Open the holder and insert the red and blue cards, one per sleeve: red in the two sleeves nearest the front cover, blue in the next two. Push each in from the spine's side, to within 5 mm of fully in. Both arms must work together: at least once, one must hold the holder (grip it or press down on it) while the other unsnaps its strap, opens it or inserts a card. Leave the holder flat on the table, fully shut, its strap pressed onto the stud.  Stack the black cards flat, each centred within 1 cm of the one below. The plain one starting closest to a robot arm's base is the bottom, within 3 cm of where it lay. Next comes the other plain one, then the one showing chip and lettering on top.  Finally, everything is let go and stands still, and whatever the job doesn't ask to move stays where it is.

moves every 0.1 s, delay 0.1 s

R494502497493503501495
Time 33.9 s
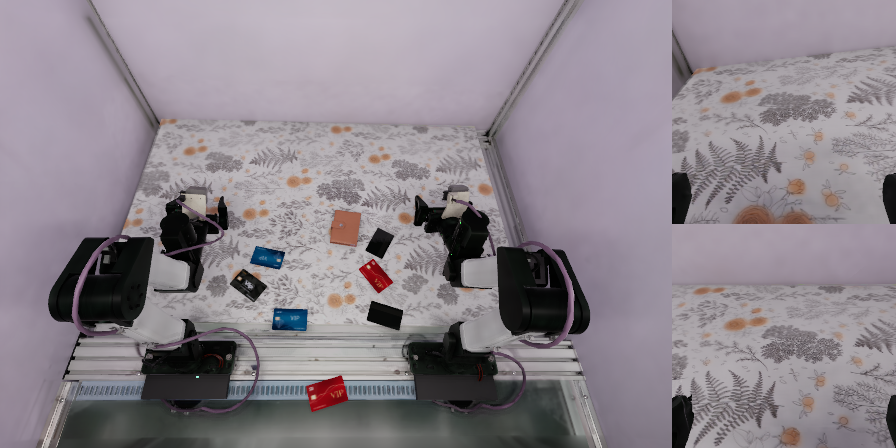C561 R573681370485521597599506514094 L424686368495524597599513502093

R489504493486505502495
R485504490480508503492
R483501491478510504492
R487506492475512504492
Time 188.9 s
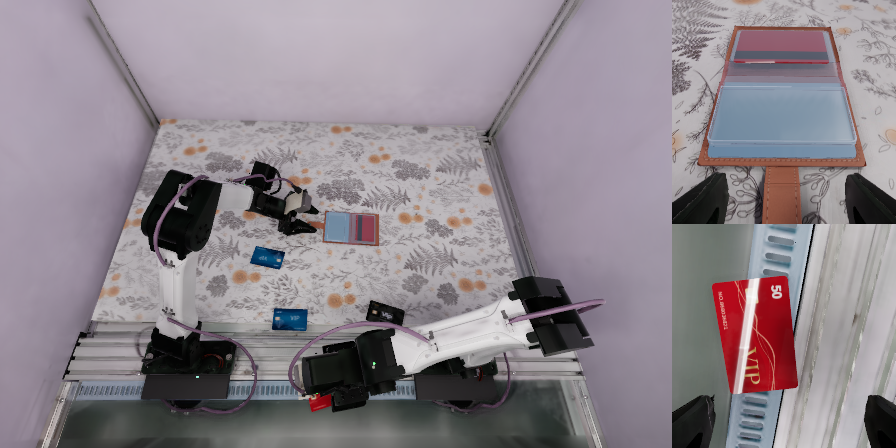C561 R504694262475597496482500598073 L493706361588547492492497400058

R490498487498493502500 L500499502
R490498487498493502500 L501499502
R490498487498493501500
R490498487499493501500
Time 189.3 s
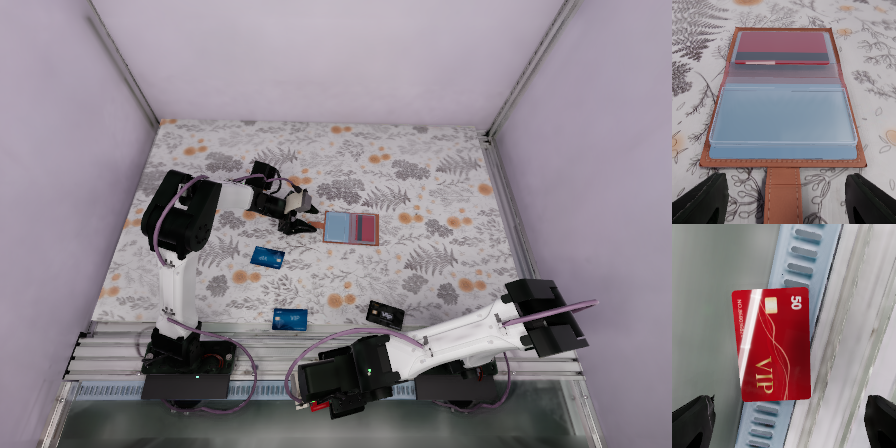C561 R503695259475597494477501597073 L493705361588547492492498400058

R491497490499495501500
R493497493499496502500
R494496496499498502500
R494496496
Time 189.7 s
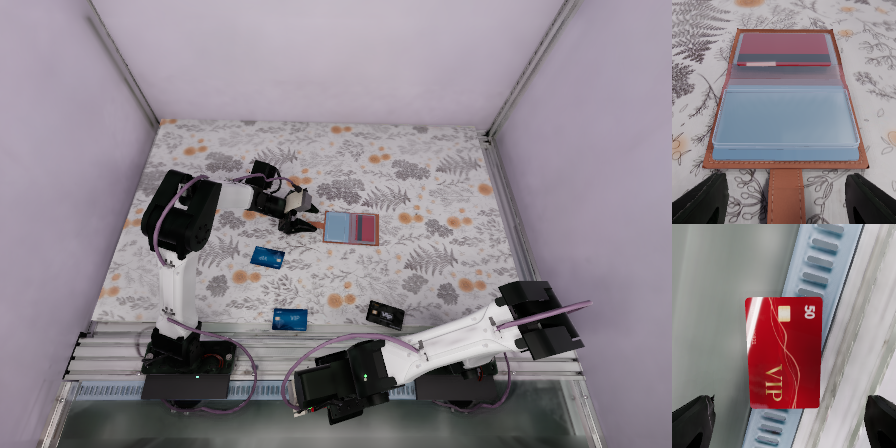C561 R502695257476597493474501596073 L493705361588547492492498400058

R495496497
R495497497
R495497497
R496497497
R498499498
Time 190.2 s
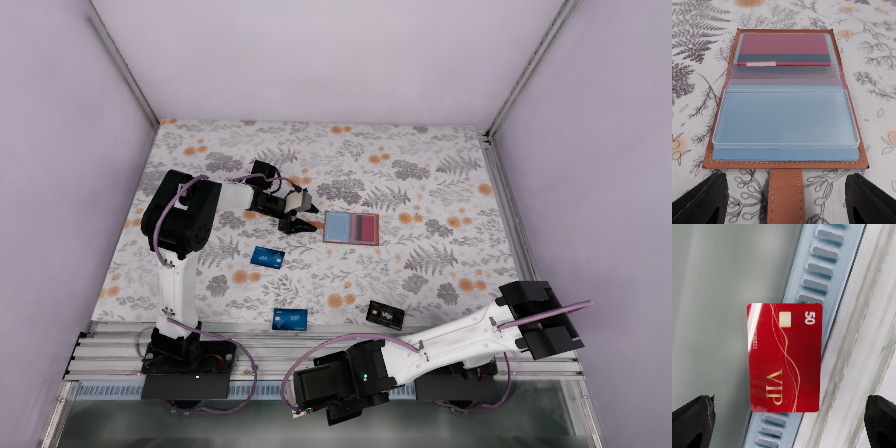C561 R501695256475596492473501596073 L493705361588547492492498400058

hold
hold
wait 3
R503512500
R505523500
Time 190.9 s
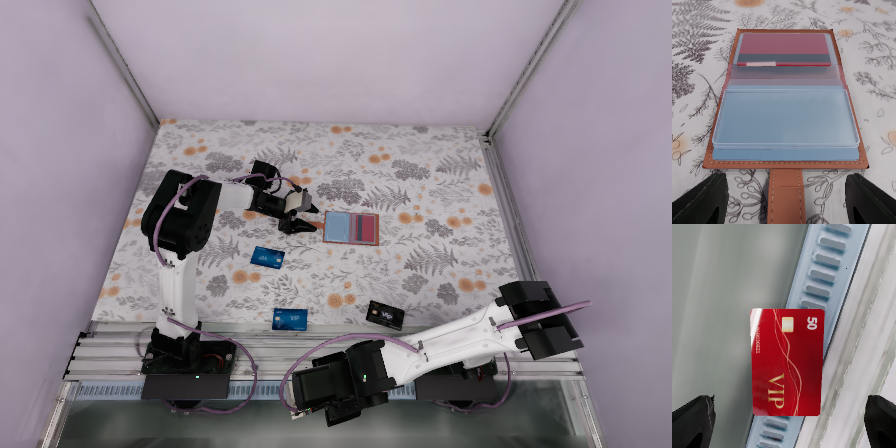C561 R501695256474596491472501596073 L493705361588547492492498400058

R506524501
R510529502
R508526501
R507525501
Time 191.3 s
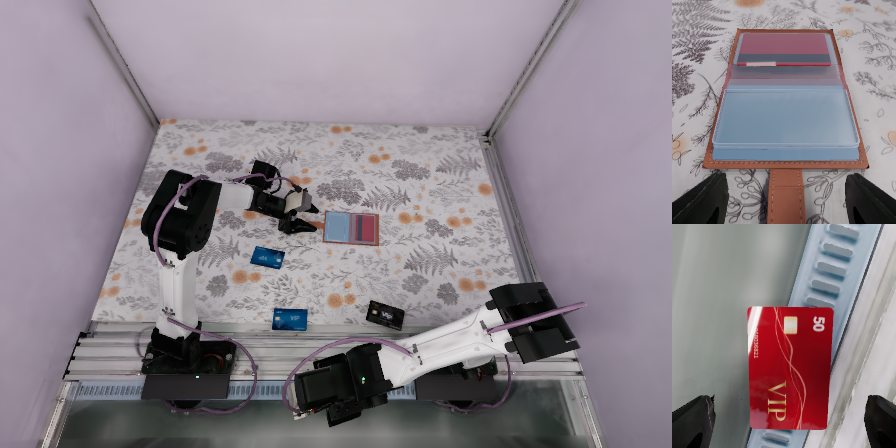C561 R501700256474596491472501596073 L493705361588547492492498400058

R507521501
R505518501
R504515501
R505516502
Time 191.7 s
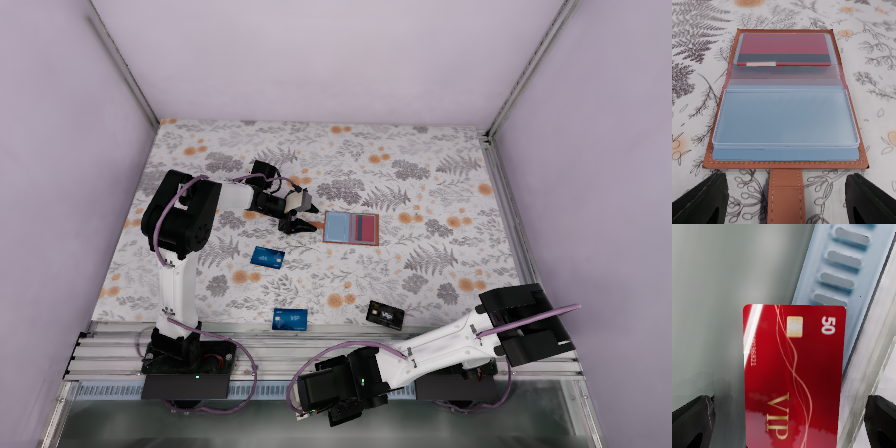C561 R502705255474596491471501596073 L493705361588547492492498400058

R506516502
R507516503
R506515502
R507515503
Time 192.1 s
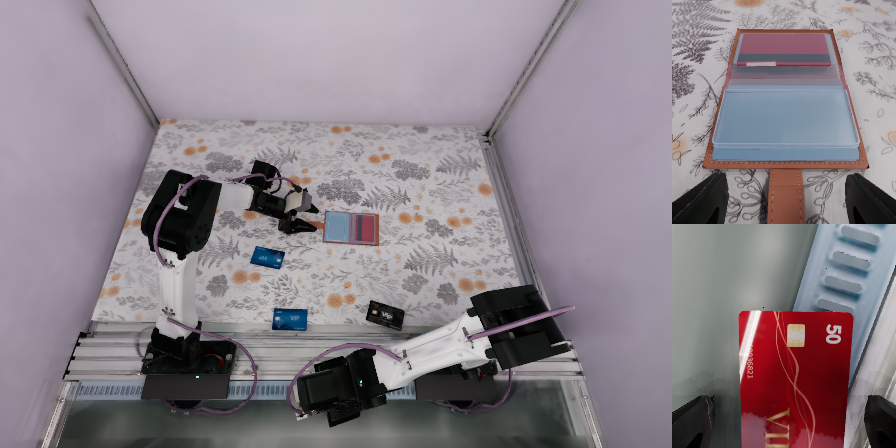C561 R501708255473596491471501596073 L493705361588547492492498400058

R507512503
R508509503
R508507503
R508507503
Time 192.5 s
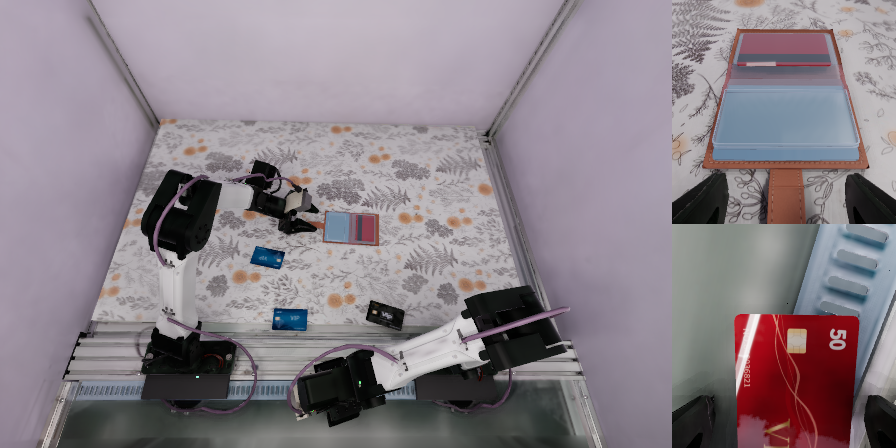C561 R501710255473596491471501596073 L493705361588547492492498400058

R509507503500502497500
R509507503500502497500
R509506503500501497500
R508506503500501497500
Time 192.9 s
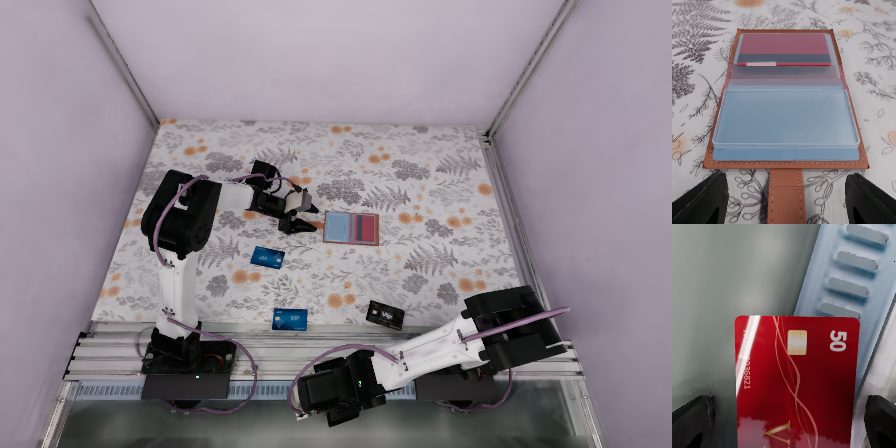C561 R501710255472596491471501596073 L493705361588547492492498400058

R508506503500501497500
R508506503501501497500
R508506503501501497500
R508506503501501497500
R508506503501501497500
R508506503501501497495
R508506503501501497495
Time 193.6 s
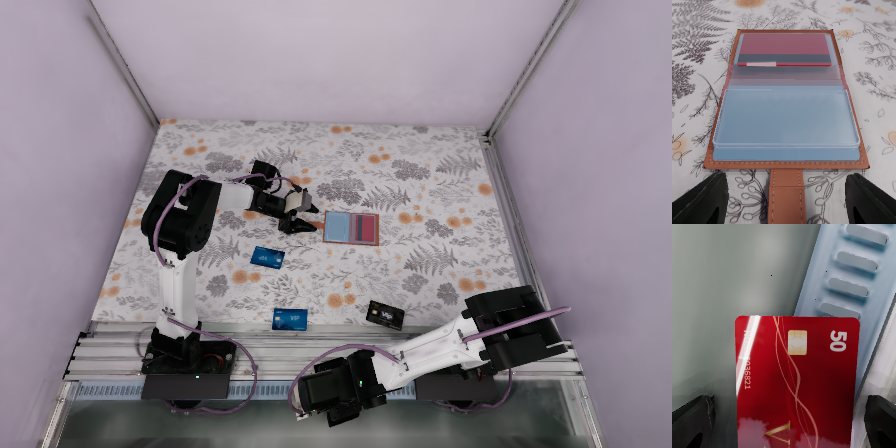C561 R501710255472595491471501596072 L493705361588547492492498400058

R509506503501501496492
R509506503501501496492
R509506503501501496492
R509506503501501496492
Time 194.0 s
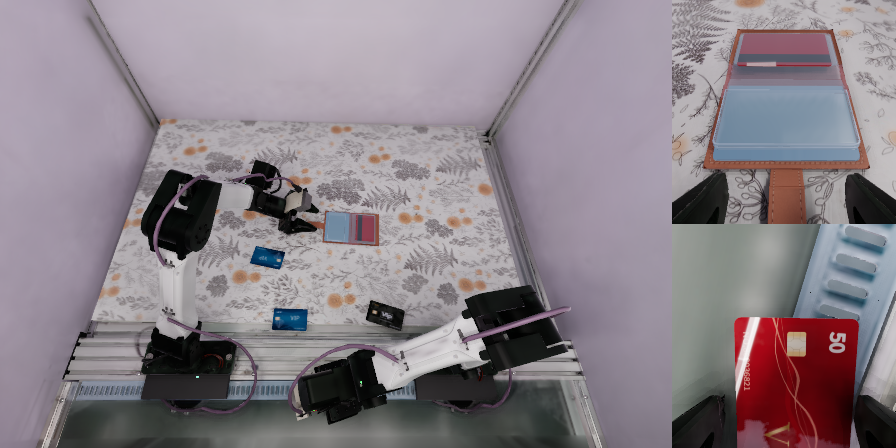C561 R501710255471595491471501596062 L493705361588547492492498400058

R509506503500501496492
R509506503500501496492
R509506503500501496492
R509506503501501496492
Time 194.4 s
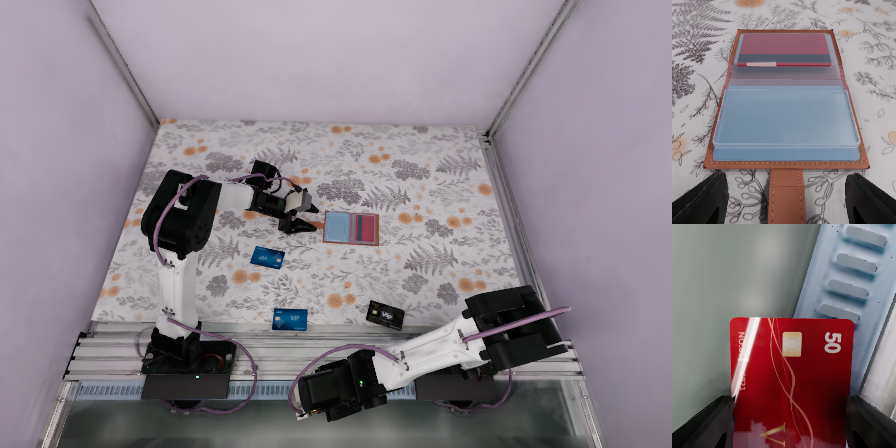C561 R501710255471595490471501596053 L493705361588547492492498400058

R509506503501501496492
R509506503501501496495
R509506503501501496506
R508506503501501496500
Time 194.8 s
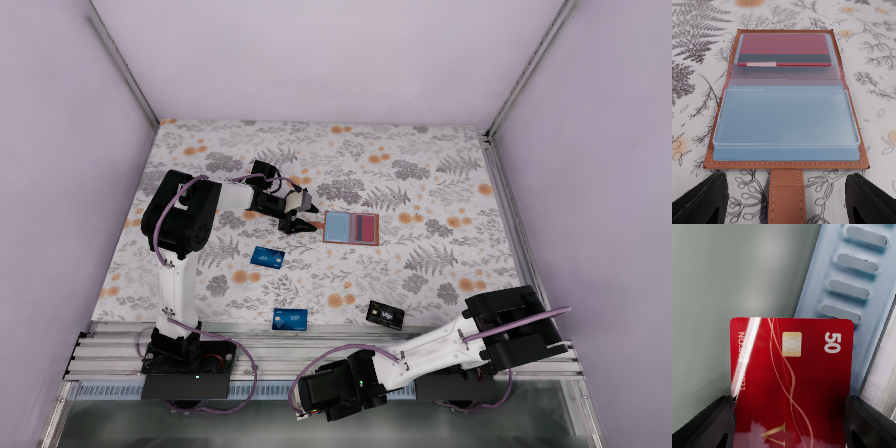C561 R501710255471595490472501596053 L493705361588547492492498400058

R509506503501501496500
R509506503501501496500
R509506503501501496500
R509506503501501496500
R508506503501501496500
R509506503501501496500
R509506503501501496500
R509506503501501496500
R509506503501501496500
R509506503501501496500
R508506503501501496500
R508506503501501496500
R509497503501501496500
R508488503501501496500
R508479503501501496500
R506470503
R500470501
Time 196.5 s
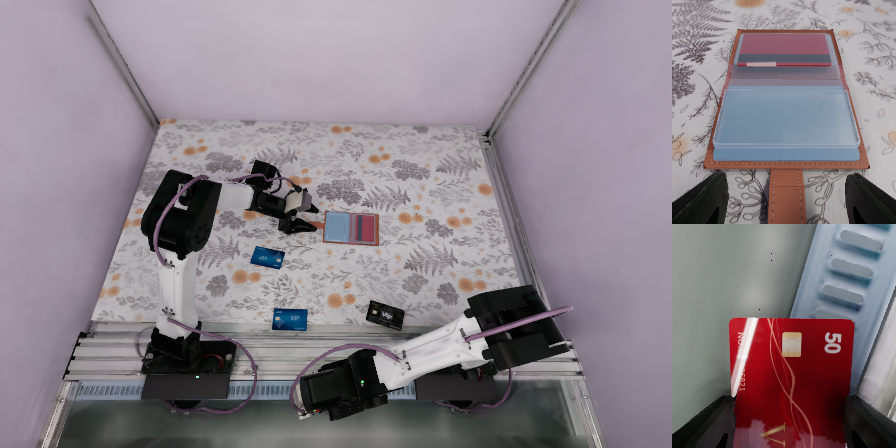C561 R504710256476597491472502596053 L493705361588547492492498400058

R492473499499500504500
R486477498499500506500
R485480498499500506500
R484480497499500507500
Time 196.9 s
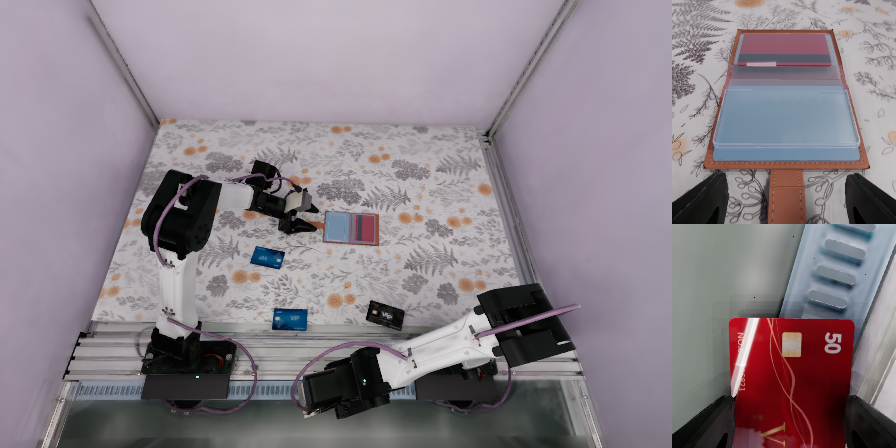C561 R507708257481598492472502596053 L493705361588547492492498400058

R482480497498500508500
R483481497498500508500
R488487498499500506500
R494494499
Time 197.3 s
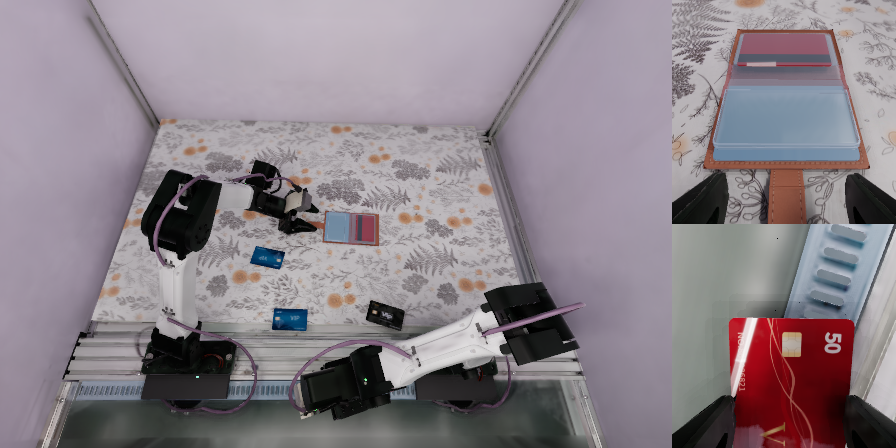C561 R504703256476597491472502596053 L493705361588547492492498400058

R498500500
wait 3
R503497515500507500500
R507493528500514500500
R509492531500516500500
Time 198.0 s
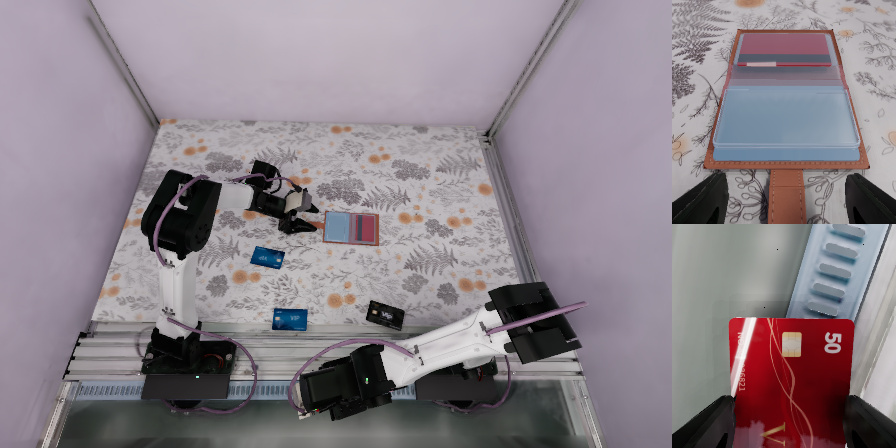C561 R503702257474596491474502596053 L493705361588547492492498400058

R515493537500519499500
R521498540501521496500
R523503537501519495500
R524502539501520495500
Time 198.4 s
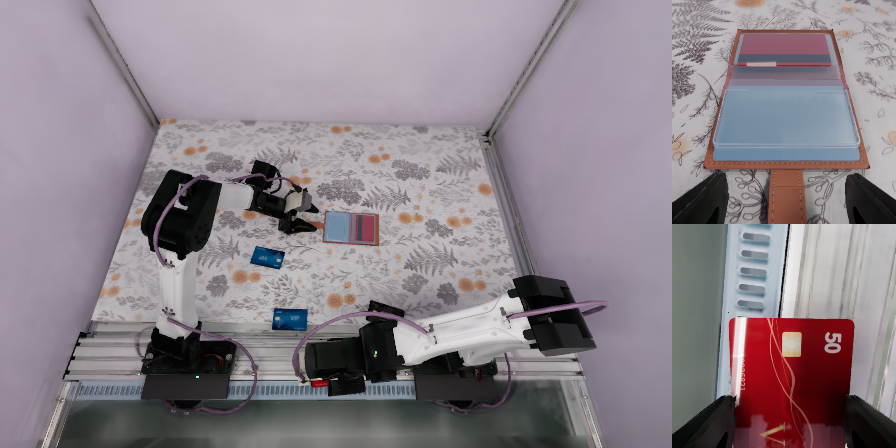C561 R503697267469595495492503600053 L493705361588547492492498400058

R524502540501521495500
R522503535501519495500
R523503538501520495500
R524504538501520495500
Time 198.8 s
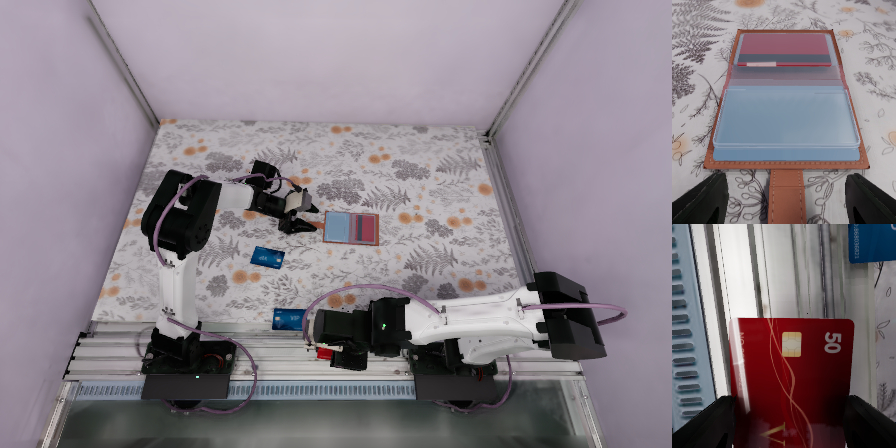C561 R507694279468595501511503599053 L493705361588547492492498400058

R523505534501518495500
R523504537501520495500
R523505537500520495500
R521506532500518495500
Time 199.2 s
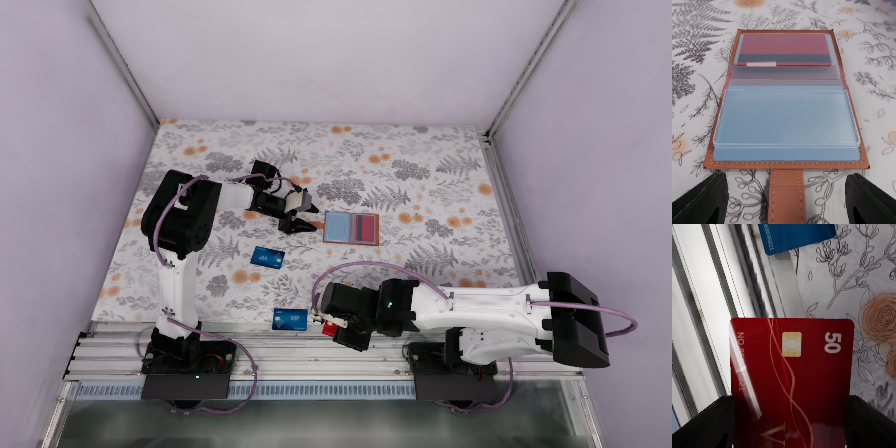C561 R510693291469595507530503595053 L493705361588547492492498400058

R521504535500520496500
R519503535500520496500
R517502531500518497500
R516502536500520497500
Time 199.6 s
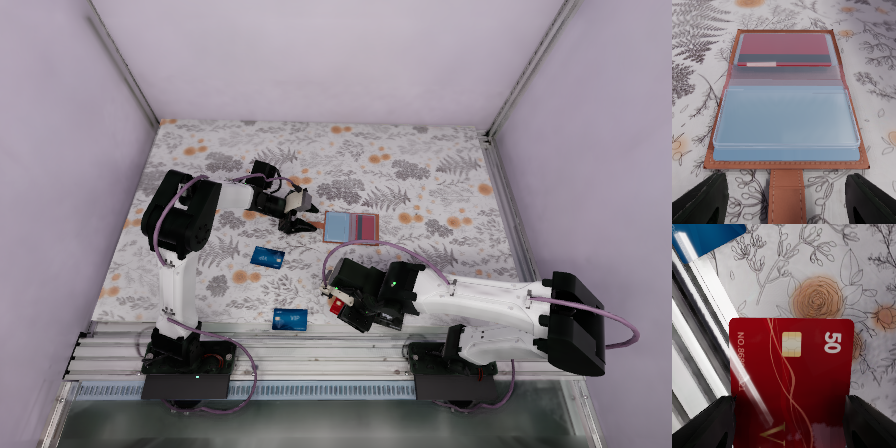C561 R515693302472595512548503588053 L493705361588547492492498400058

R514501538500520498500
R512502533500518498500
R513503537500520498500
R512503538500520498500
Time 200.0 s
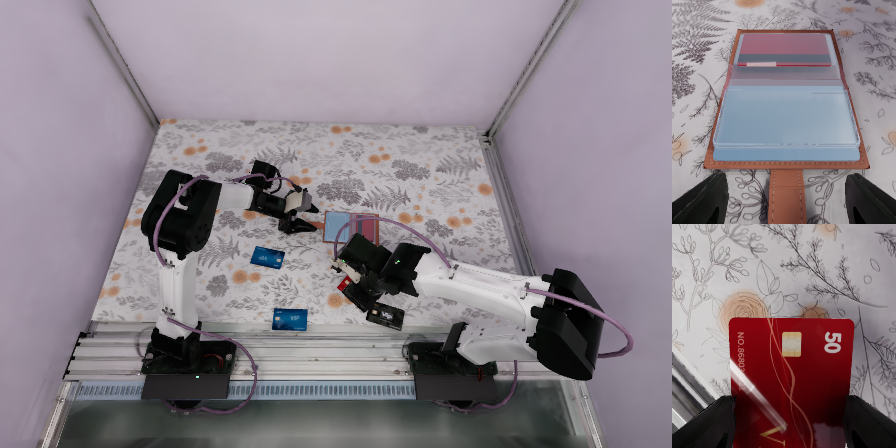C561 R519693313476595517564503577053 L493705361588547492492498400058

R509502534501518498500
R511503539501520499500
R511504540502521499500
R509504536501519500500
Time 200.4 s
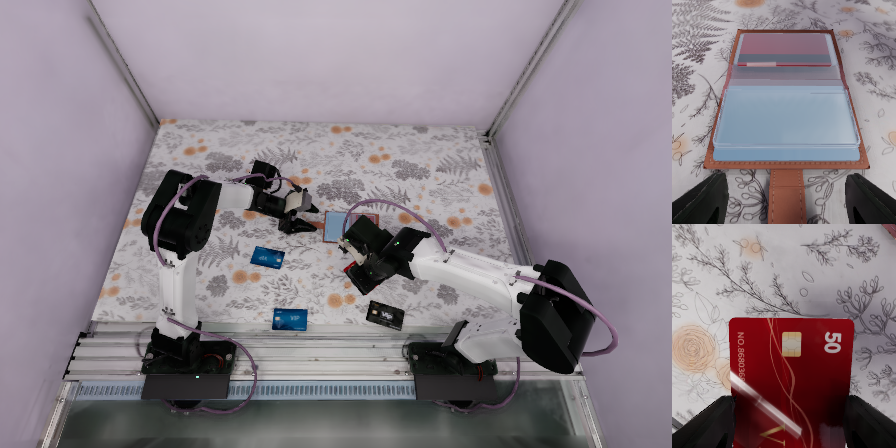C561 R523694322480596520577502564053 L493705361588547492492498400058

R510504541502521500500
R509504542502521500500
R508504538502519500500
R509506541502521499500
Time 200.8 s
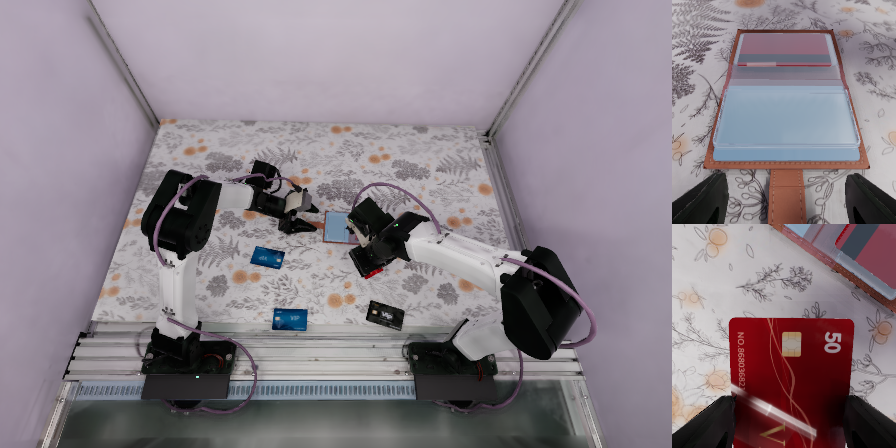C561 R526695334484596523588503548053 L493705361588547492492498400058

R511507542502522499500
R510506538502519499500
R512507541502521499500
R513508541502522499500
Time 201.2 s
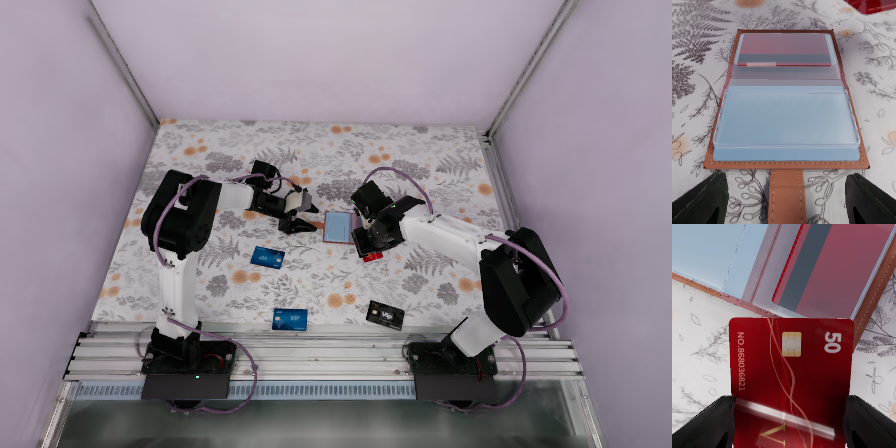C561 R529696345489596526595503531053 L493705361588547492492498400058

R511508537502520499500
R513510539502521499500
R513510536502520499500
R512509536502520499500
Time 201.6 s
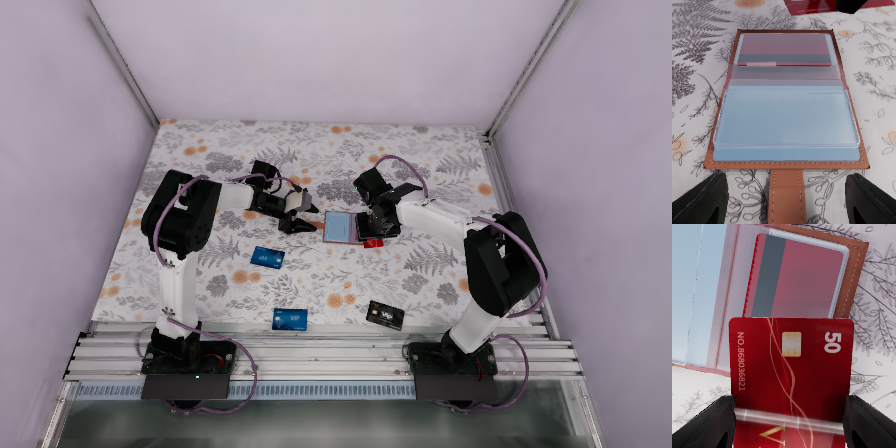C561 R532698355494596528599503513053 L493705361588547492492498400058

R510508527502515498500
R508511515502510498500
R506515507501506498500
R505515505501504498500
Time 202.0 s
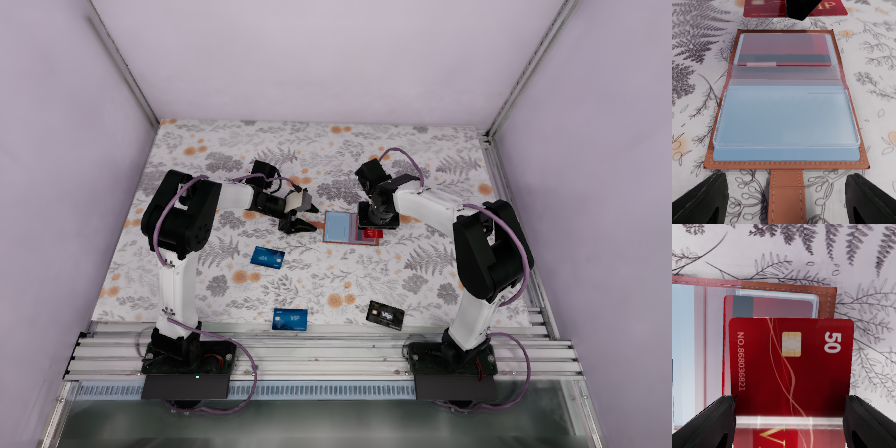C561 R533700362497596529600503501053 L493705361588547492492498400058

R506519503500504498500
R507521500500503497500
R508521499500503497500
R509520498499503497500
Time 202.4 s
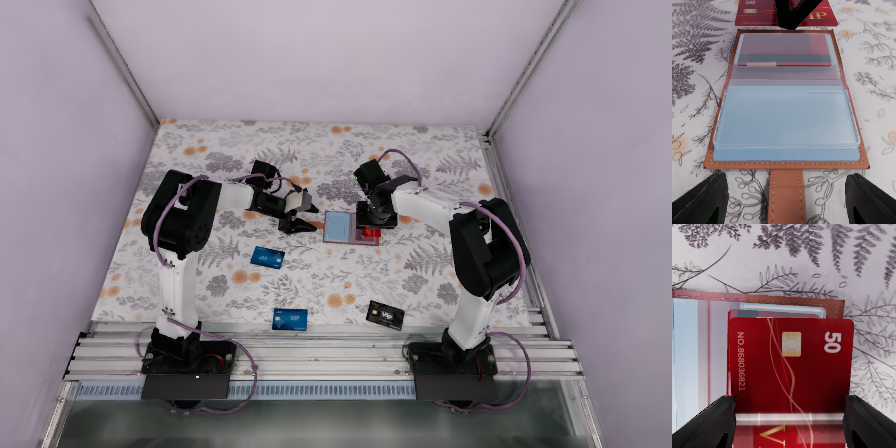C561 R533702364496595531600504500053 L493705361588547492492498400058

R509517498499503497500
R508514498499503497500
R509516497499503497500
R509519497498503496500
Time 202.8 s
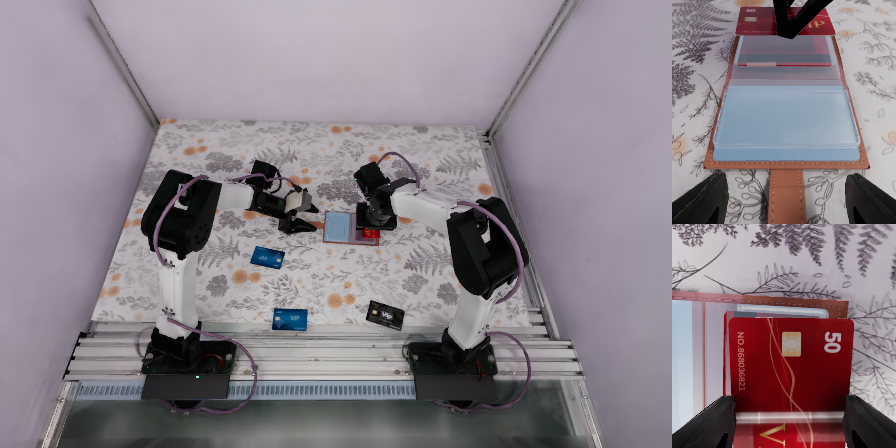C561 R532703364496595531600505500053 L493705361588547492492498400058

R509522496498502496500
R509521496498502496500
R510517496499502496500
R509513497499502497500
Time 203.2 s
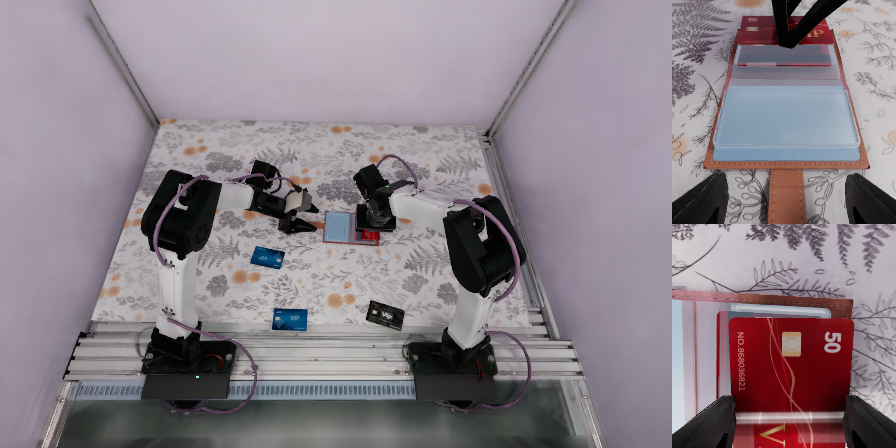C561 R533706364496595531600504500053 L493705361588547492492498400058

R509512498499502497500
R509512497499502497500
R509512497499502496500
R509511496499502497500
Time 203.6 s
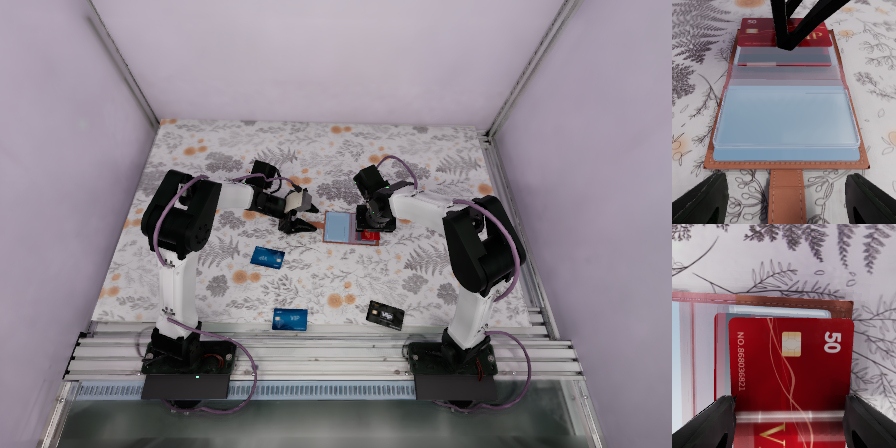C561 R533707364496595531600504499053 L493705361588547492492498400058

R506507498499502497500
R503502500
R503501500
R502501500
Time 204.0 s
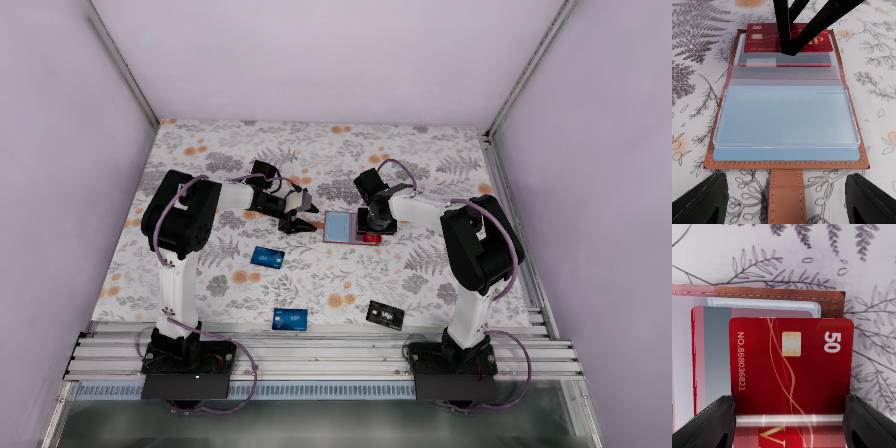C561 R534709363498595530600502498053 L493705361588547492492498400058

R502501500
R502501500
R502501500
hold
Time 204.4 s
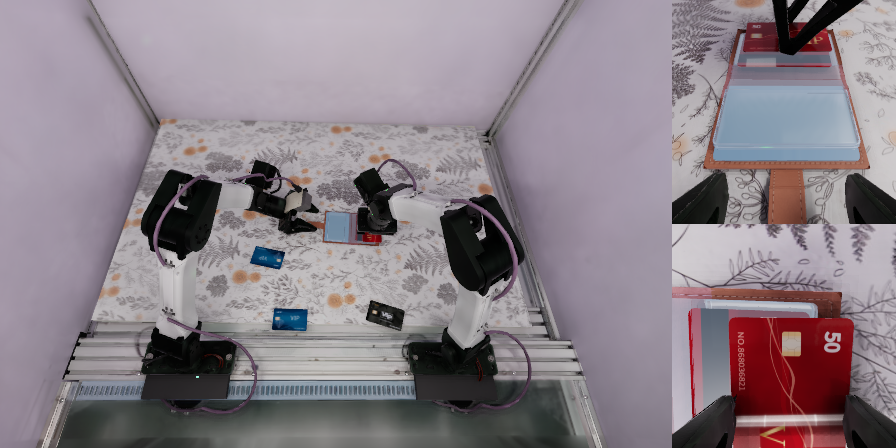C561 R534709363499595531600502497053 L493705361588547492492498400058

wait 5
R501501499500500500515
R501501499499500500515
R500501499499499500511
R496501498
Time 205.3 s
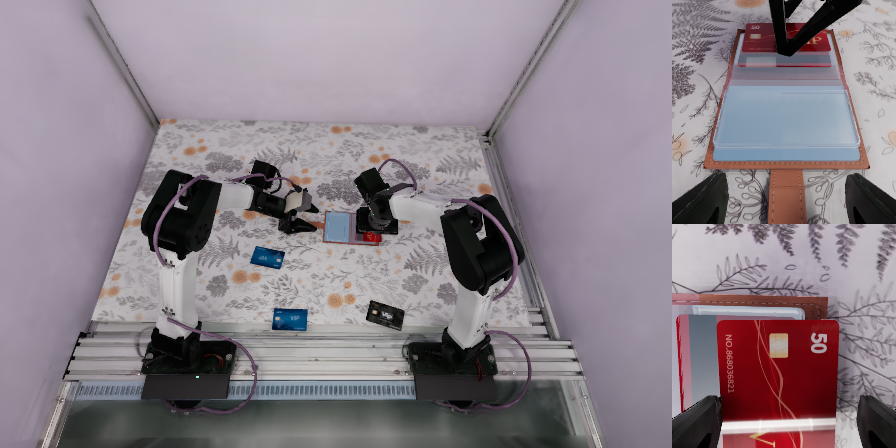C561 R536709364501595531600500496066 L493705361588547492492498400058

R496501498
R496501498
R496495498
R496488498
R496482498
R496476498
R495477500
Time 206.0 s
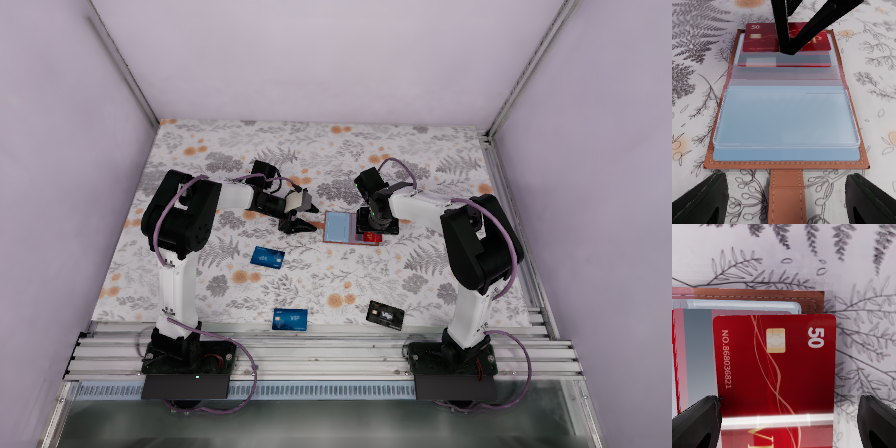C561 R536708363502596529600499497066 L493705361588547492492498400058

R494478502502499504500
R494480503505492506527
R495479504507485508527
R495479504510478511517
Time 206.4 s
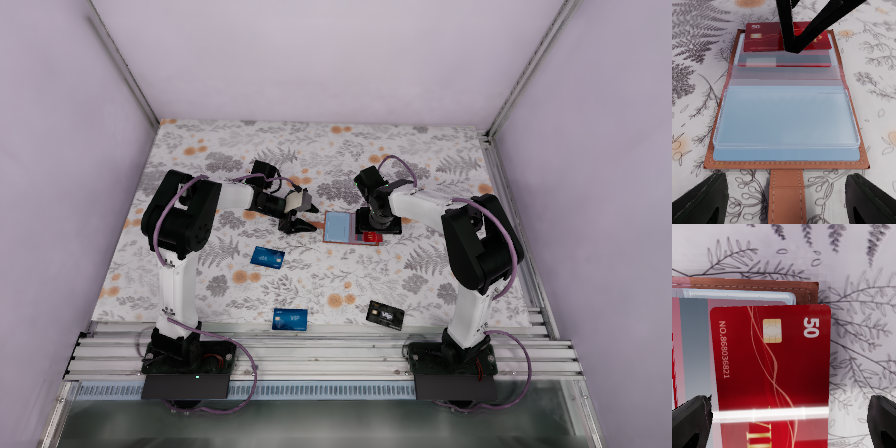C561 R537707362503596527600497499084 L493705361588547492492498400058

R494477505511475513500
R490476507513472514500
R486476510514471514500
R485477509514470515500
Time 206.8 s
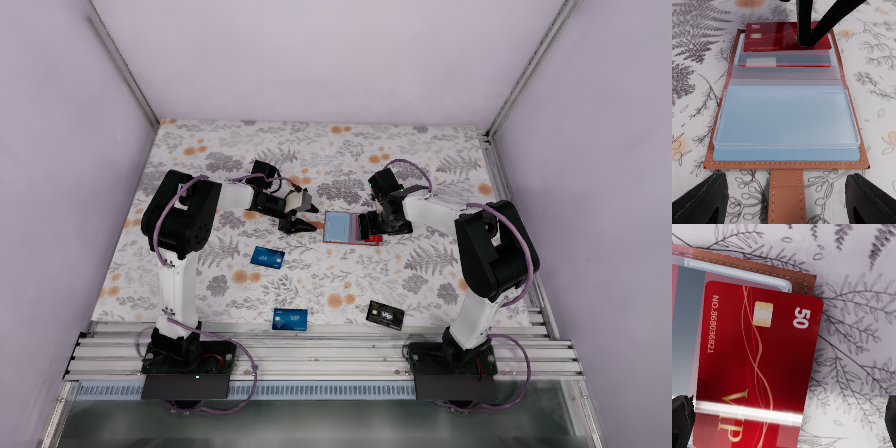C561 R539707361492595529598503518092 L493705361588547492492498400058

R486478509514469515500
R486477509514469515500
R485476508515469515500
R484476507515469515500
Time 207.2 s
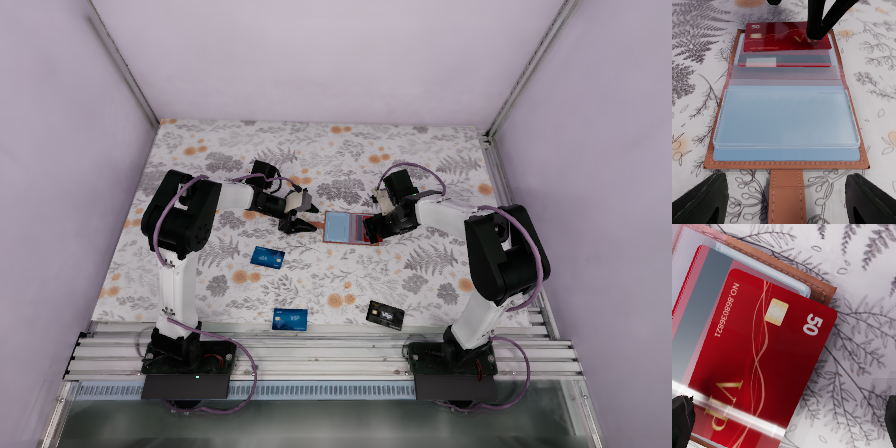C561 R540707361478593529591509541092 L493705361588547492492498400058

R484476506515468515500
R485476506516468515500
R486477505516468516500
R486479503515468515500
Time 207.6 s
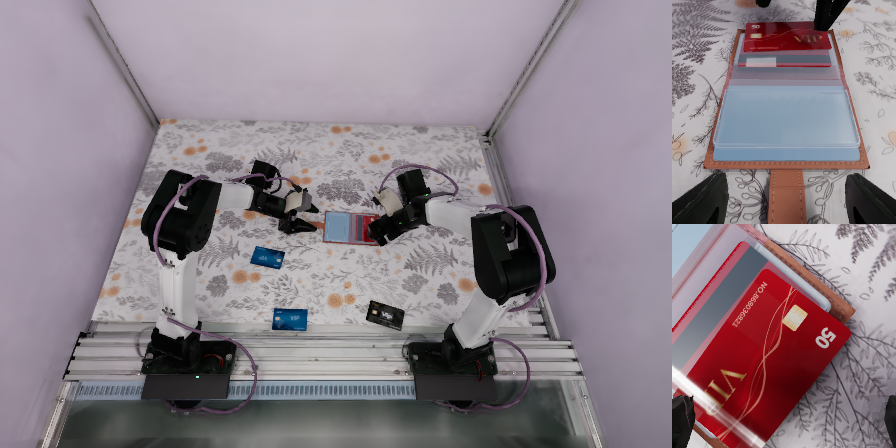C561 R541707362463589528577513562092 L493705361588547492492498400058

R486481502514468515500
R485483501514467515500
R485485501513467515500
R486484502513468515500
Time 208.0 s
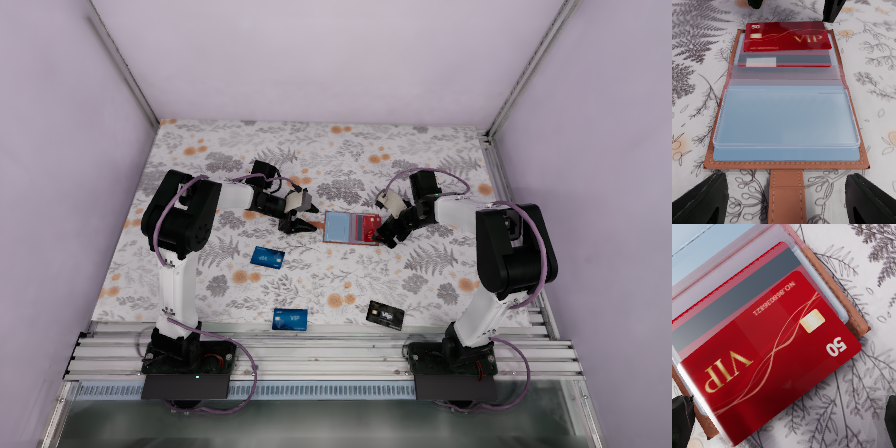C561 R541707362450583522558513580092 L493705361588547492492498400058

R486481503513468516500
R487480502513468516500
R488481500512468516500
R488482498512469516500
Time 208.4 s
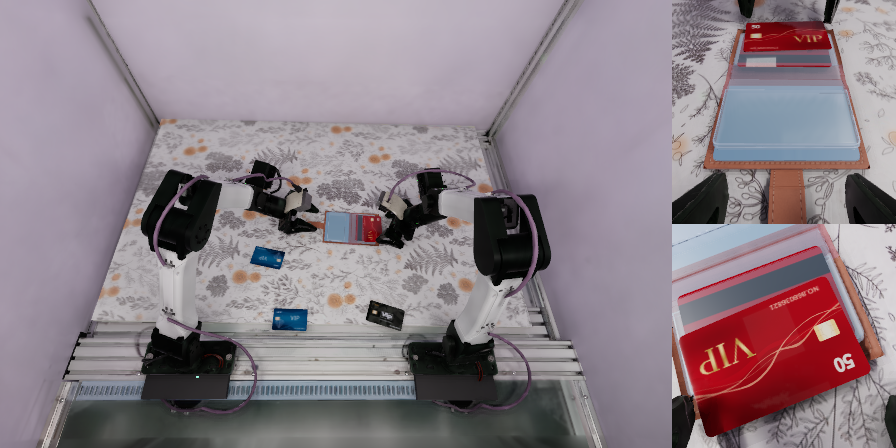C561 R541708363439578513534511593092 L493705361588547492492498400058

R488482496511469516500
R488481495509477514500
R488479495507484512500
R488478495505491511500
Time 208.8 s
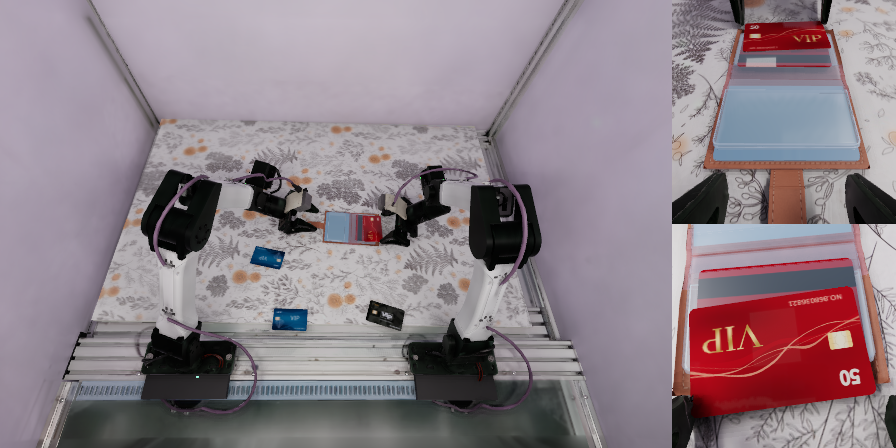C561 R541709363432573502510506599092 L493705361588547492492498400058

R489478498504495510500
R489478501503497510500
R490479502503498509500
R491480503503498508500
